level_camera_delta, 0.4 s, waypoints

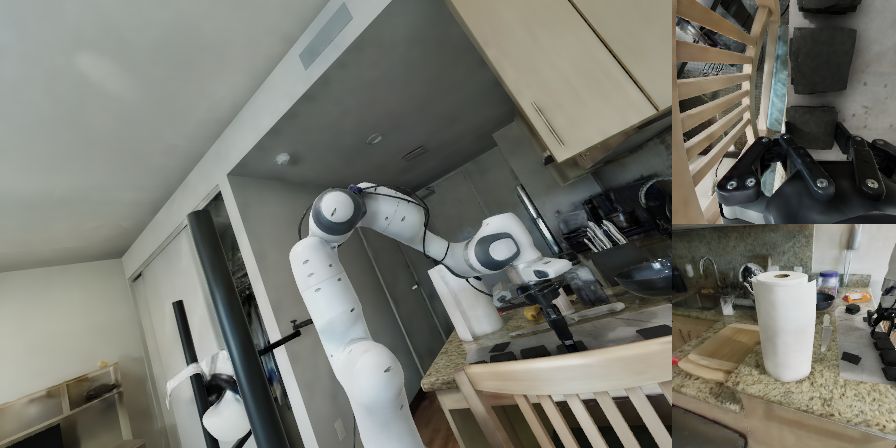R 468 327 703, 0 100 1, 55 0 84, 54. Camera 346, 9 -22 97, 93 38 0

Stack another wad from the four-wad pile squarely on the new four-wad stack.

R501499503500500500489
